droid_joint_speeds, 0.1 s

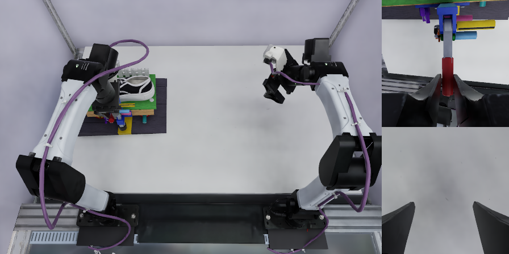R joints -1 91 82 -46 -35 -53, 393 -239 209, 49 56 -66, 84 -51 19, 86. L joints -11 84 89 -76 -8 -12, 271 279 224, 33 10 -94, 6 -99 -8, 19. Camera -181 12 955, 48 2 -88, 1 -100 -2

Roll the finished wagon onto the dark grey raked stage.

[0.00, 0.00, 0.00, 0.00, 0.00, 0.00, 0.00, -0.02, -0.04, -0.05, 0.04, -0.01, 0.00, 0.96]
